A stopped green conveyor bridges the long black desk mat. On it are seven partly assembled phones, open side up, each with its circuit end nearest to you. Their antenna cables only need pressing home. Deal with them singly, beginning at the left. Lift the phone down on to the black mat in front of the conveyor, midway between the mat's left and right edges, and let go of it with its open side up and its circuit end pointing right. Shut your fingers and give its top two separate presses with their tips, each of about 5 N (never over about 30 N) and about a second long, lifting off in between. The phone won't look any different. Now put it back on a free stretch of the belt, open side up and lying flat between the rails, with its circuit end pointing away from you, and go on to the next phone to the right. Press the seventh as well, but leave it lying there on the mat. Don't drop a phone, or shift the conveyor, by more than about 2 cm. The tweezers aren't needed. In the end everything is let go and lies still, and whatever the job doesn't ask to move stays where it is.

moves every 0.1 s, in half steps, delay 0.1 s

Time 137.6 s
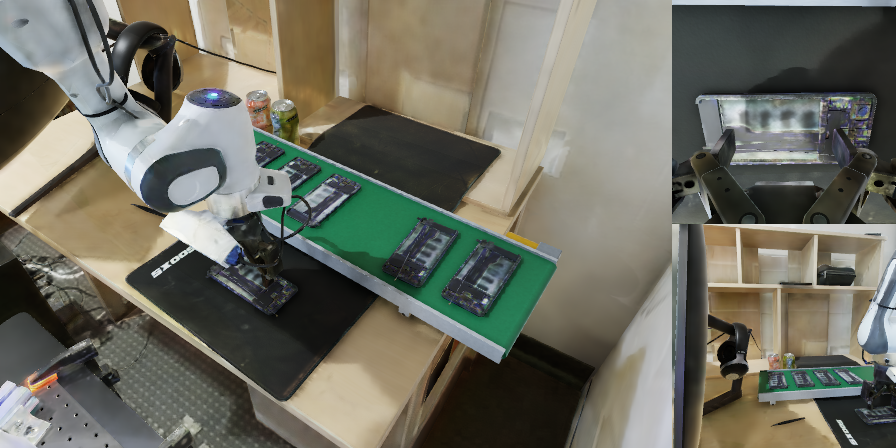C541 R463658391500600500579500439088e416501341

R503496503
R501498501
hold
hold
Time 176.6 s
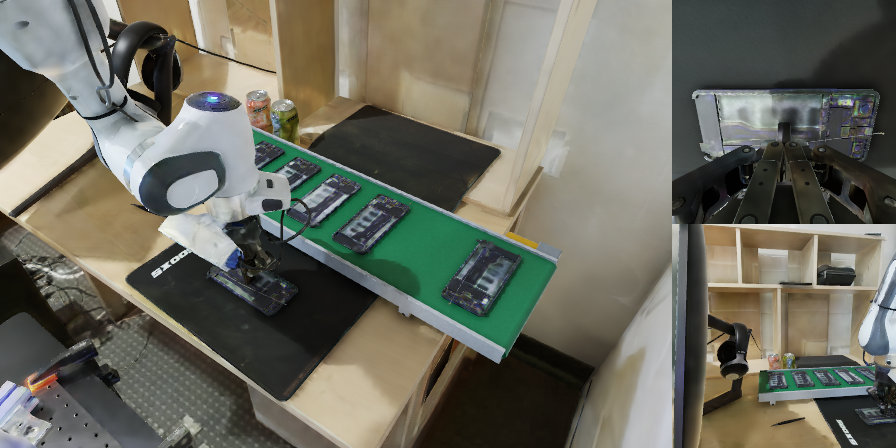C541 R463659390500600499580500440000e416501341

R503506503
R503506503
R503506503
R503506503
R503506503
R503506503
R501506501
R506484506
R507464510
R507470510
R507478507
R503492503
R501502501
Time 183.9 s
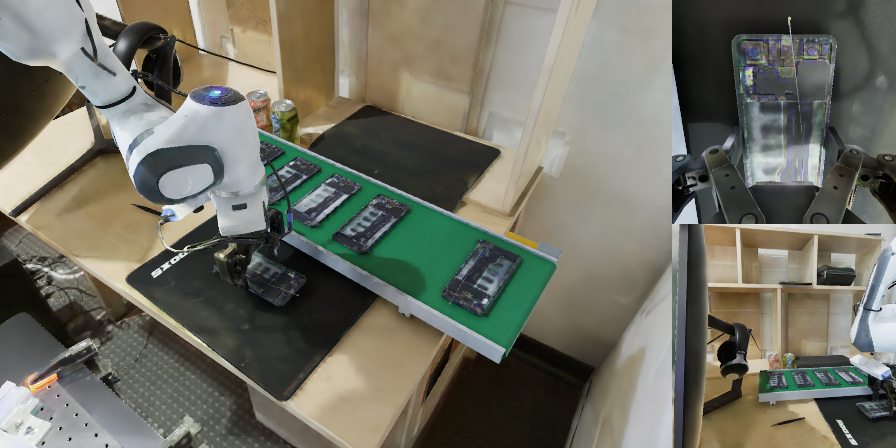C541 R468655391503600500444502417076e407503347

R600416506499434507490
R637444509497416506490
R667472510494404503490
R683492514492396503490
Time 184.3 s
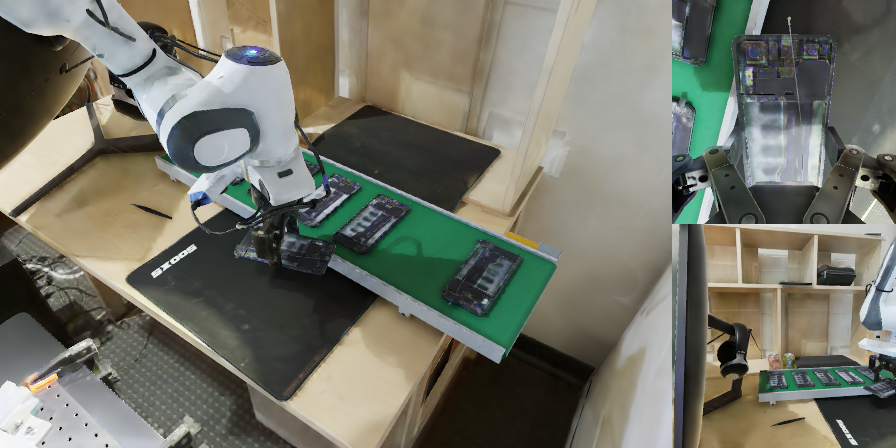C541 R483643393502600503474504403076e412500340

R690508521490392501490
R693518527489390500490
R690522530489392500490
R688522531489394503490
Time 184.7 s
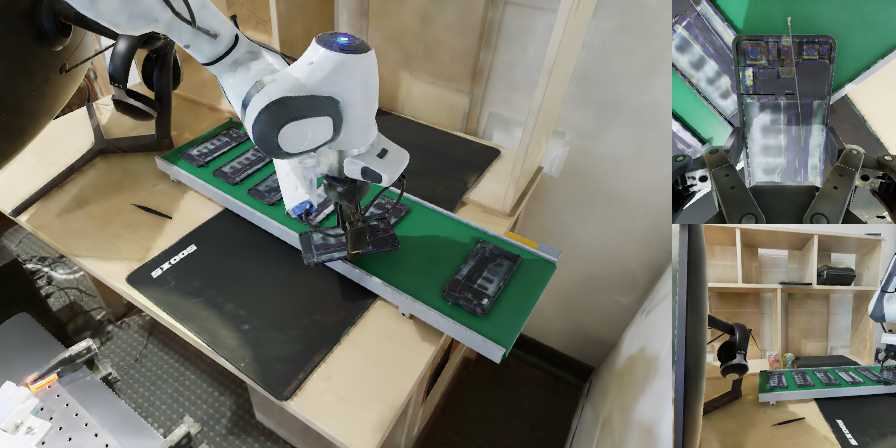C541 R511640394502600504528504404076e425507343

R667528530489406503490
R647532527490418501490
R608538522490440501490
R577542519490456501490
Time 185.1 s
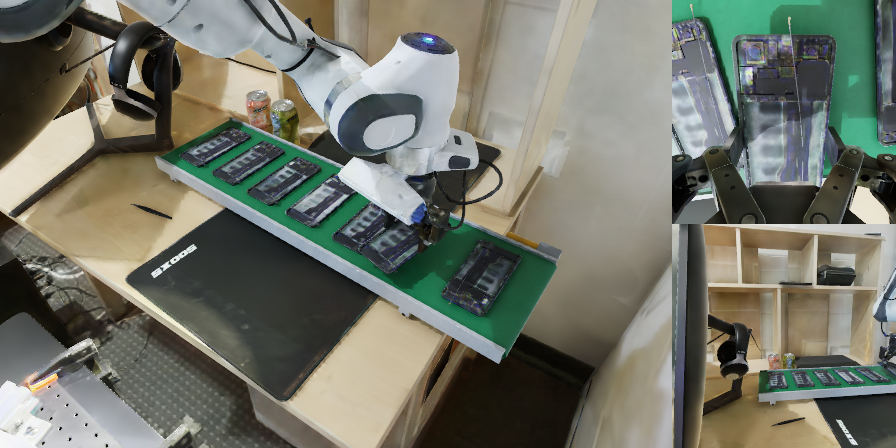C541 R535642397501600504568502427076e440519346

R543540514492472503490
R523532511492484503490
R509524506492492503490
R504514501492496503490
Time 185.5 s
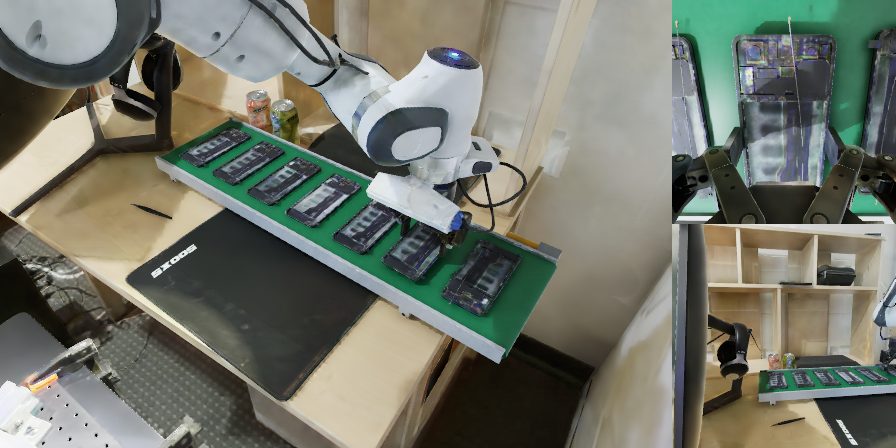C541 R541648399501600504577502437076e446527347

R503510500492496503490
R503508497492496503490
R501508496492496503490
R501510496492498503490
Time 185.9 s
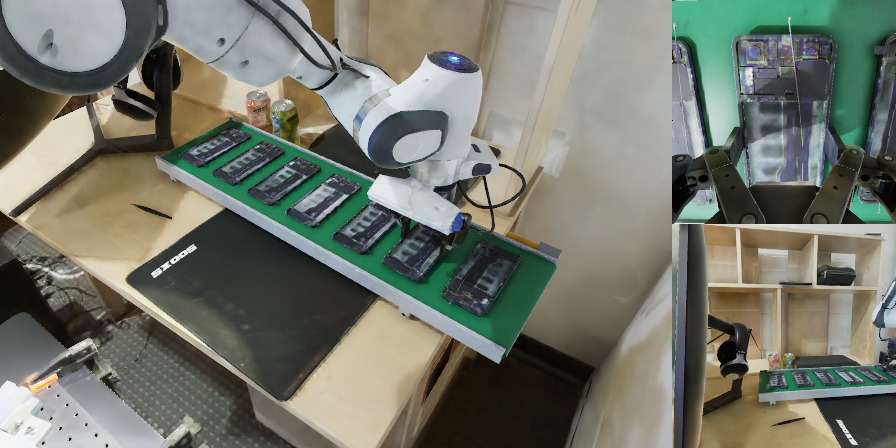C541 R542649400501600504578501437076e447529348

R500508494492498503490
R501508496492498503490
R501506496492498503490
R501506496492498503490
R501506496492498503490
R501506496492498503490
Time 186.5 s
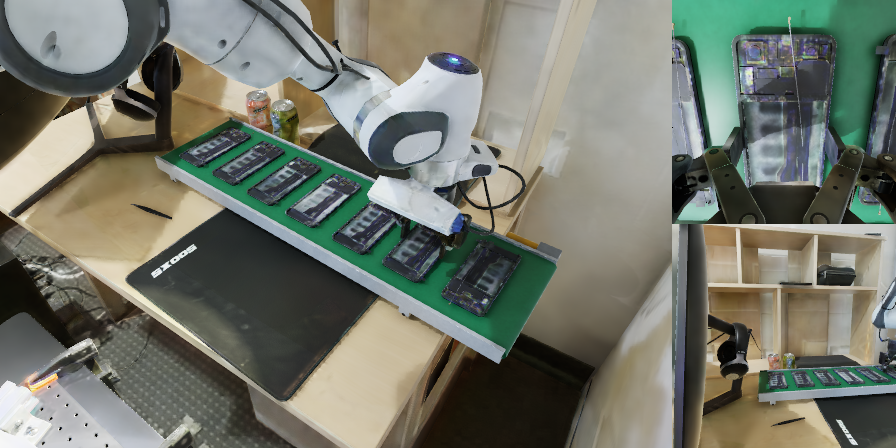C541 R542650400501600503578501438076e447529348

R501504496493500501490
R503504497
R503502497
hold
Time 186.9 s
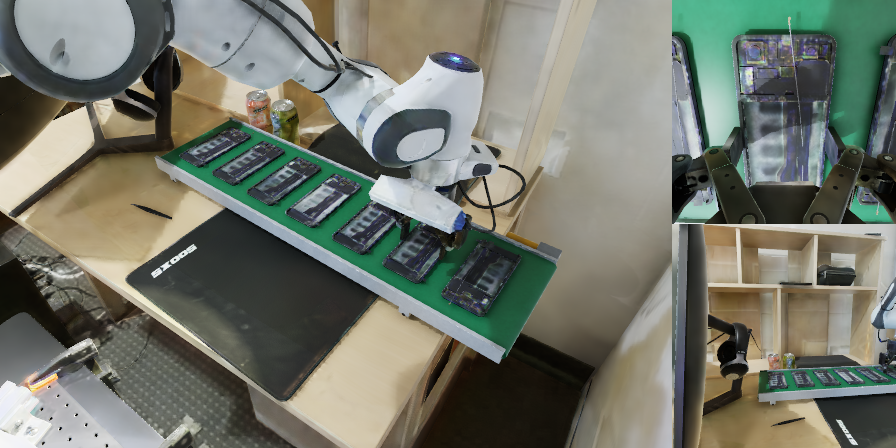C541 R542650400500600500579501439076e448531348

hold
hold
hold
hold
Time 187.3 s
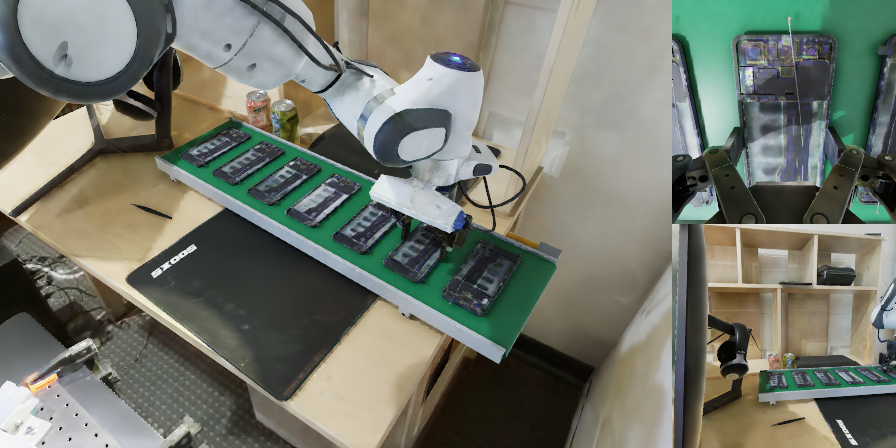C541 R542650400500600500578500438076e448531348

R500498497500500500514
R500496497500500500513
R500474497500500500512
R499452499500500500507
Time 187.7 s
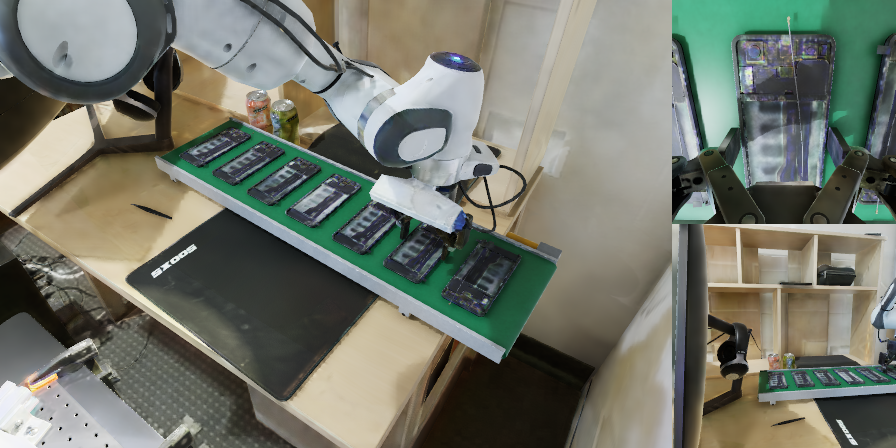C541 R542650400500600500578500438085e448531348

R507446493
R508448486
R532462464
R552476447
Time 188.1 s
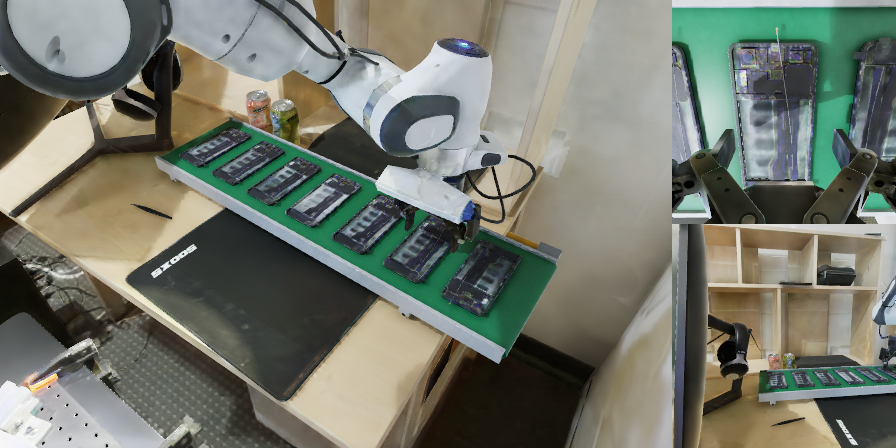C541 R545645399501600500578499438088e448530347

R579486429500496503500
R598494420501494501500
R591508433501494501500
R580520450501492501500
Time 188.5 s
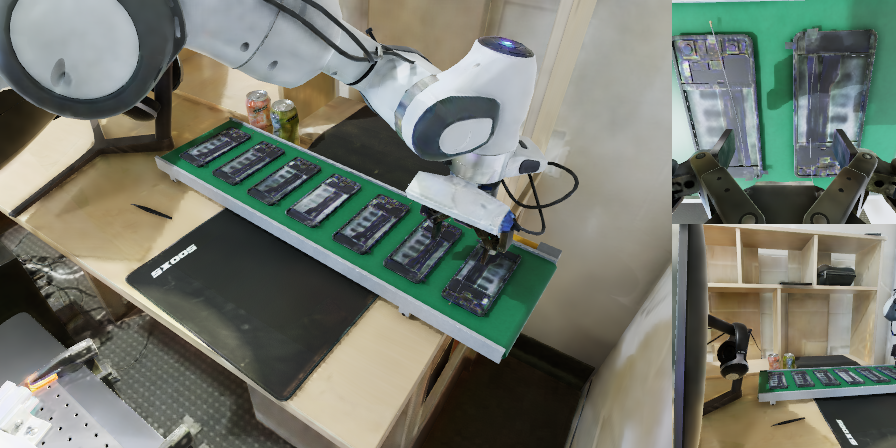C541 R556642387500600499577499436088e453532343

R548530480501492501500
R527536504501492501500
R509534517504494501500
R502528521504494501500
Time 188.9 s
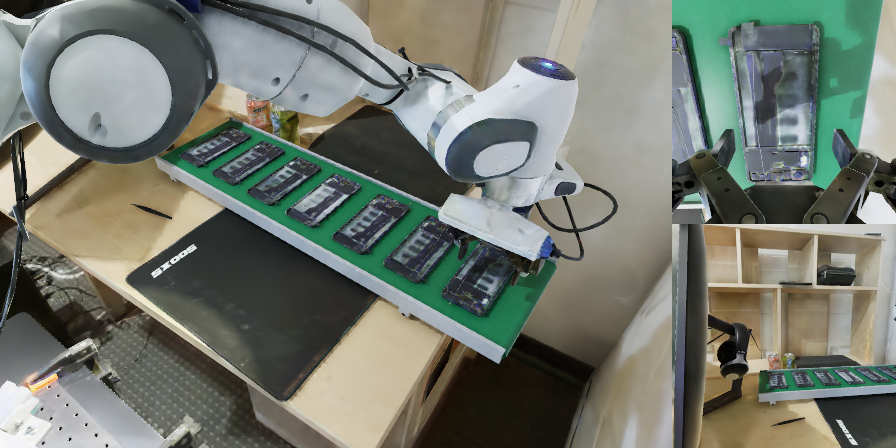C541 R564645380500600498577499437088e458539340

R500520517504494501500
R503512514504496501500
R503508514506496500500
R502506513506496500500
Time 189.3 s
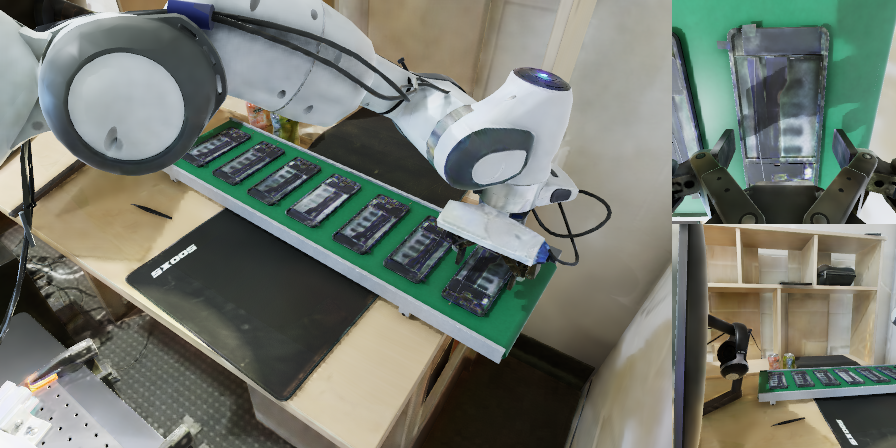C541 R564649381500600498578499437088e459541341

R502508513506496500500
R502508513506496500500
R502508513506496500500
R502510513506496500500
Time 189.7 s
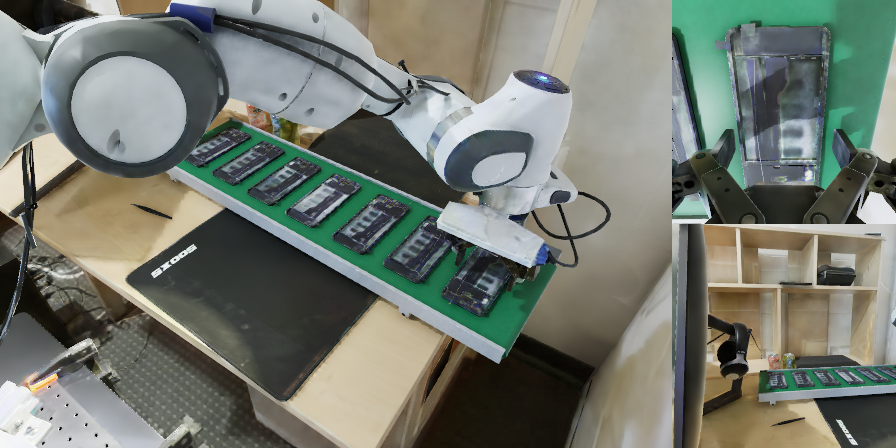C541 R564650381500600498578499437088e459542341

R502508513506496500500
R503504514506496500500
R504502513506496500500
R504502513506496500500
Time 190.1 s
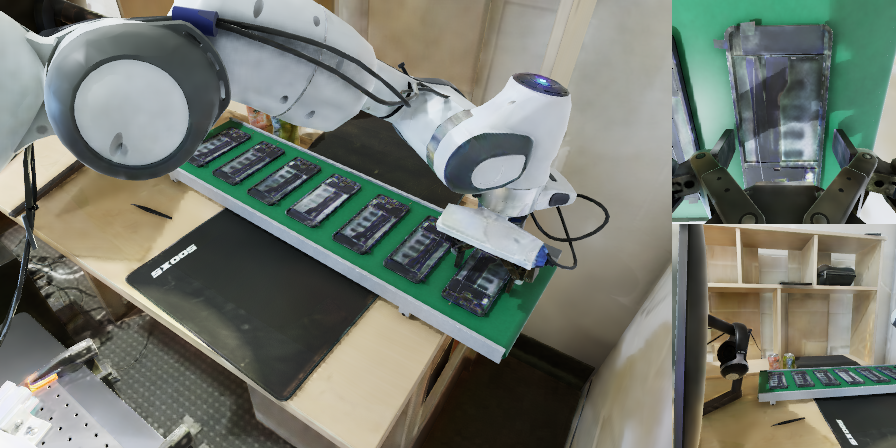C541 R564650381499600498578499437088e460543341

R502502513506496500500
R501502510504496499500
R501502507
R501500507
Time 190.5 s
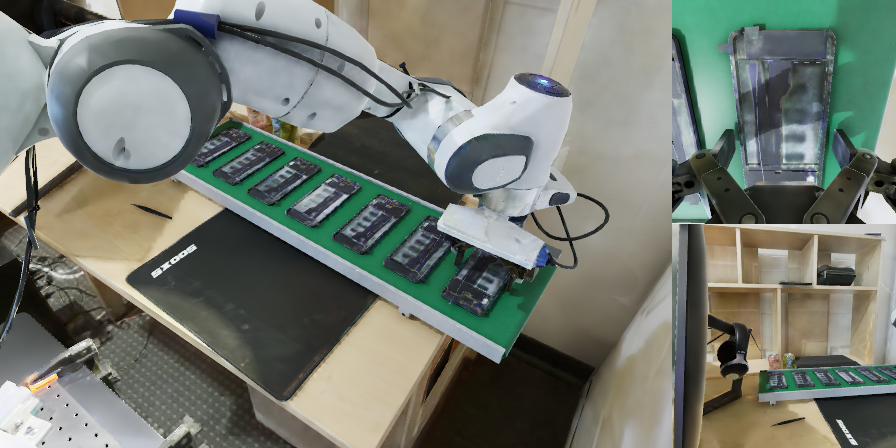C541 R564650382499600499579500439088e460543341

R503500506
hold
hold
hold
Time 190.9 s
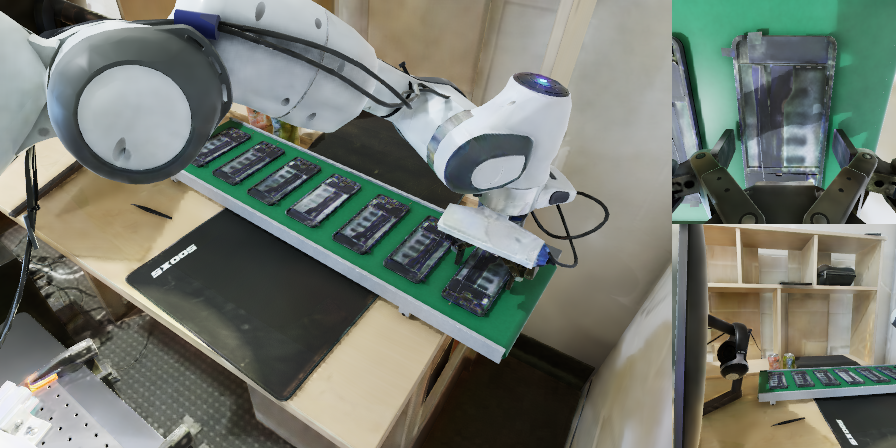C541 R565650382500600500579500439088e460543341

hold
hold
hold
R497500497500500500460
R497500497500500500460
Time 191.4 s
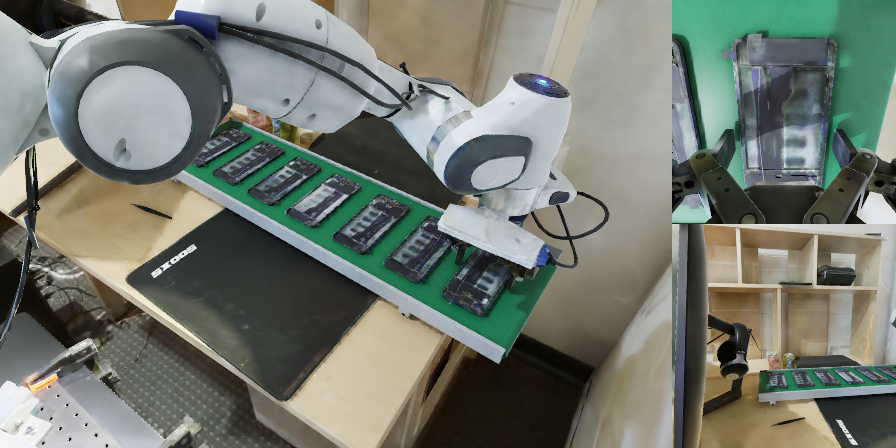C541 R565651383500600500579500439087e460543341

R497500497500500500460
R497500497500500500460
R497500497499500501460
R497500497499500501460
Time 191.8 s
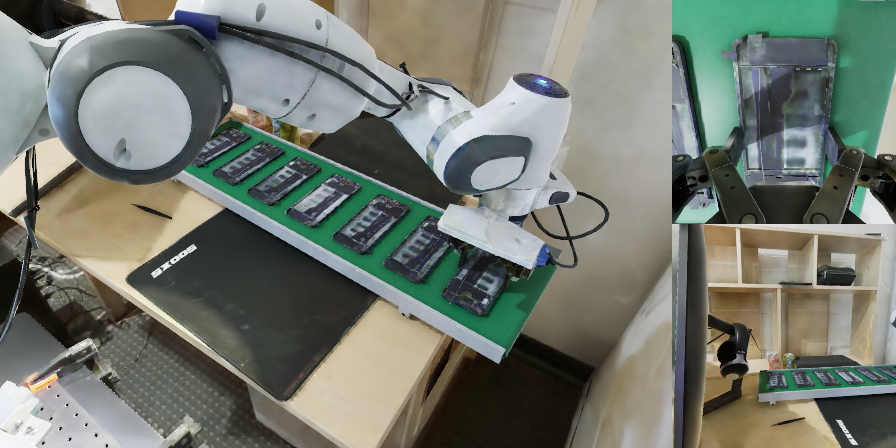C541 R565651383500600500579500439076e460543341

R497488497
R497474497
R486458497499496501490
R473442499499490501490
R438446501499474501490
R401454504499462501490
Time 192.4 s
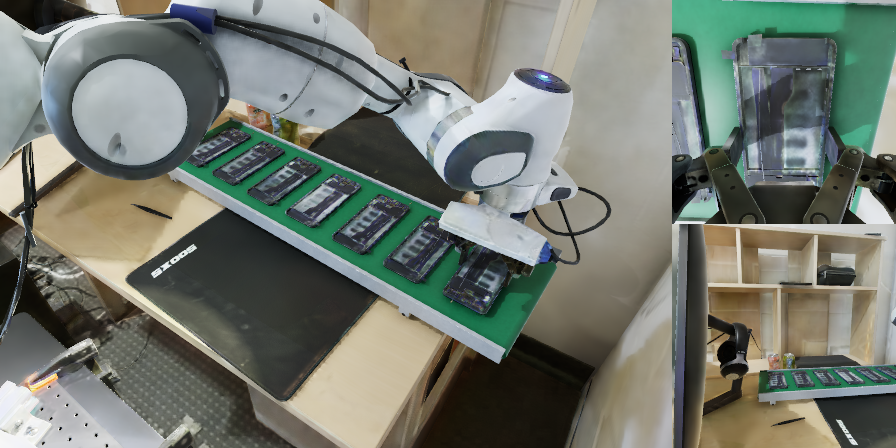C541 R564648383501600501581500441076e459540340

R354468508499444501490
R318476509497430500490
R291478505496420501490
R275474500497414500490
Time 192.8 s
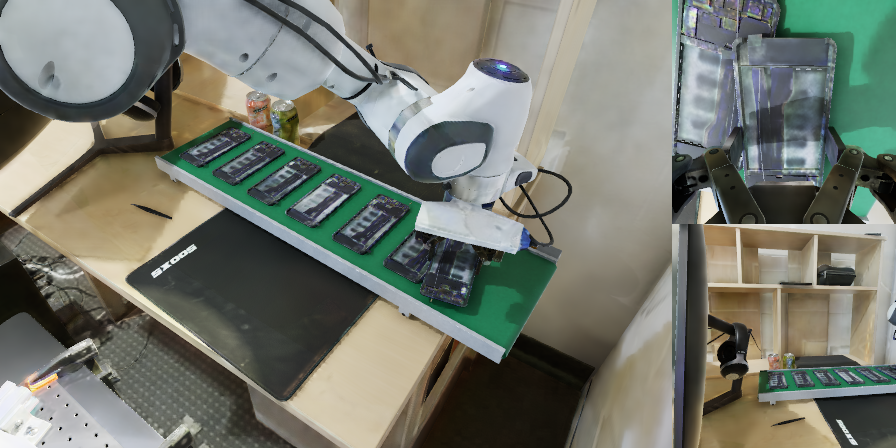C541 R549647386500600501594500466076e451527340

R272470495497412500490
R275468492499412499490
R279468491499412499490
R285468490500412497490
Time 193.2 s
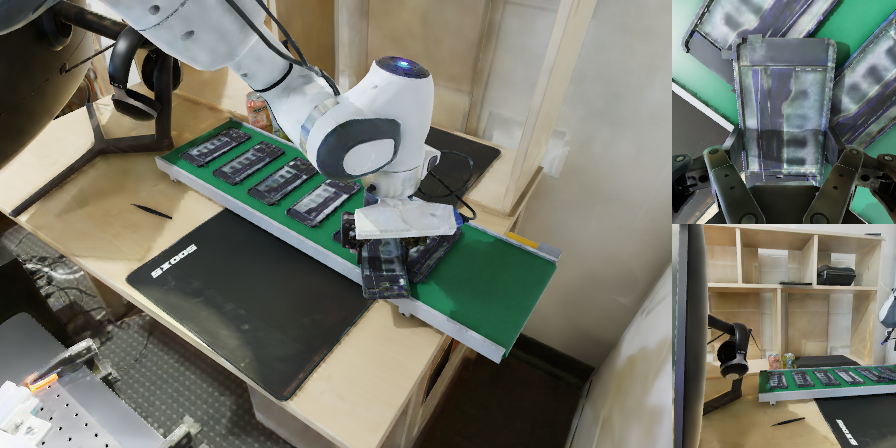C541 R518647389498600501600501510076e439511337

R292472492499412496490
R296474493499410496490
R312492495500416494490
R330508496501424496490
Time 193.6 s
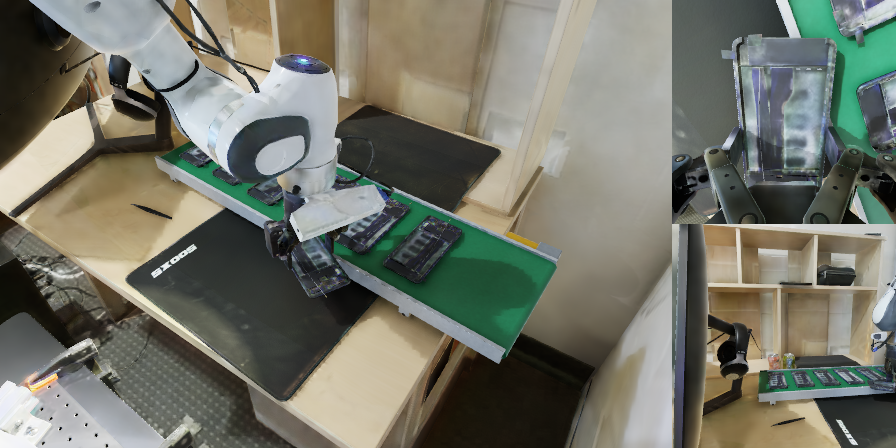C541 R486647390498600500585502552076e427501332

R368530494501438496490
R401544495501452496490
R445548496501468496490
R477548500500482497490
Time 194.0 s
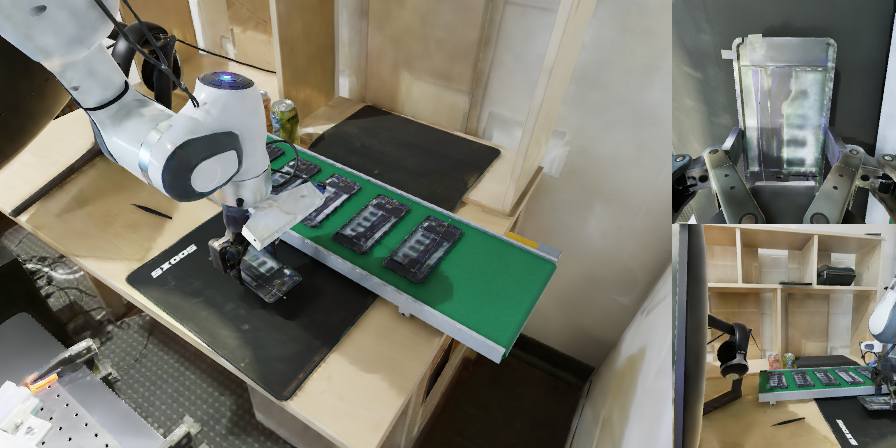C541 R465652389498600500565501576076e422498331

R497542506500490497490
R507536510500494497490
R510524513
R513516513
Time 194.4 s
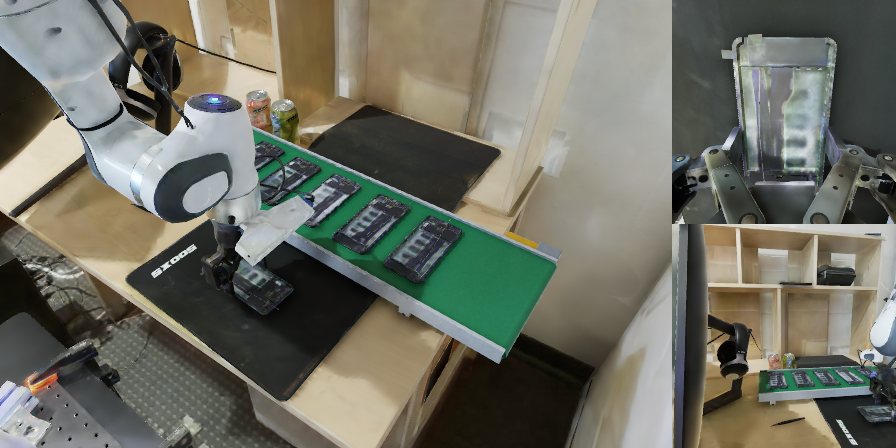C541 R461659388498600500561501579076e424501334

R514508514
R516506515
R516506515
R516506515
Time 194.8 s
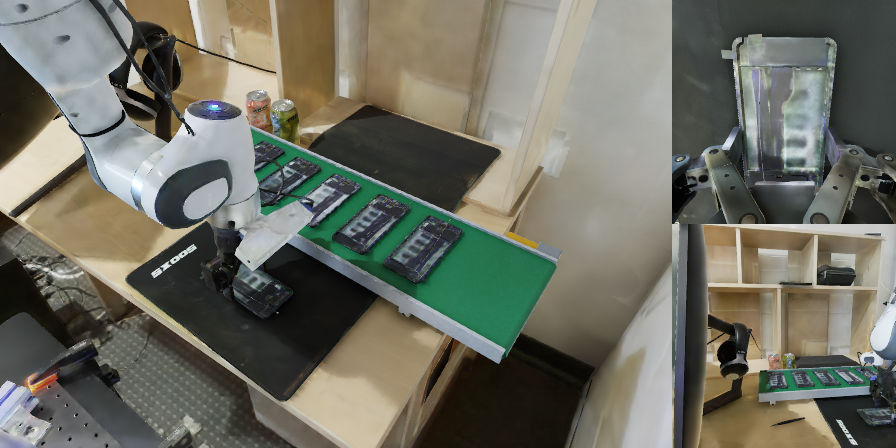C541 R461661388498600500561501579076e425502335

R516504515
R516504515
R517502514
R517500514
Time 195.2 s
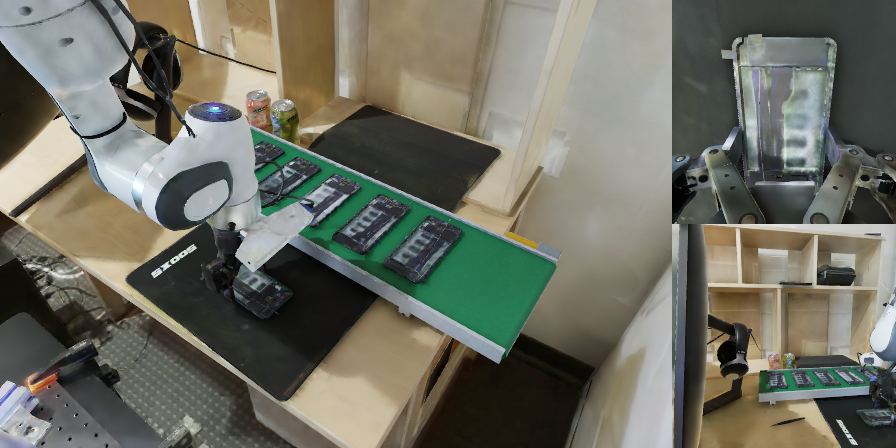C541 R461661388498600500561501579076e425502336

R513500513
R507500510
R501502504
hold
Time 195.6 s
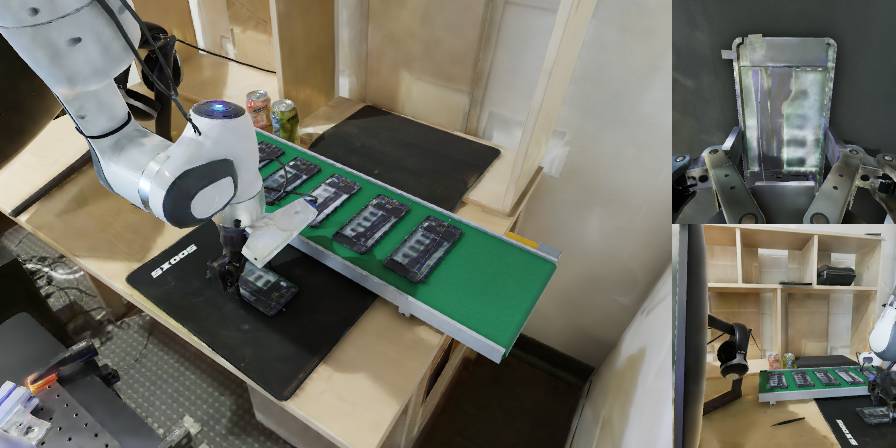C541 R463661390500600501560500580076e426503337

hold
hold
hold
hold
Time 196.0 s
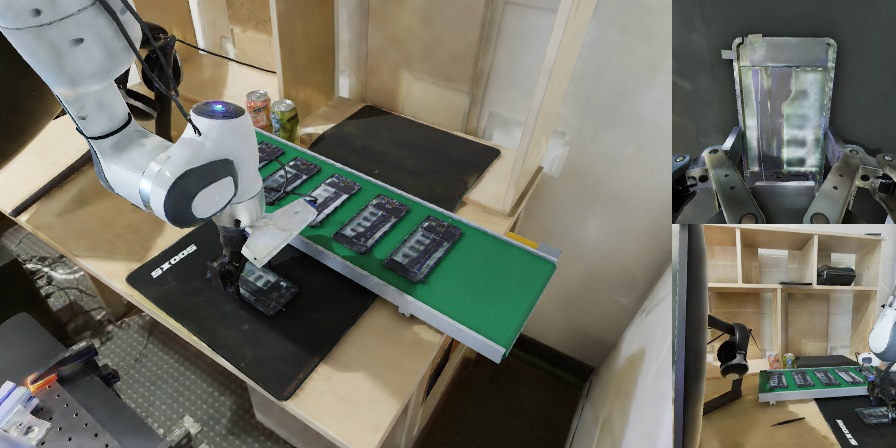C541 R463662390500600500560500580076e426503337

hold
hold
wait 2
R499496499500500500514
R499496499500500500513
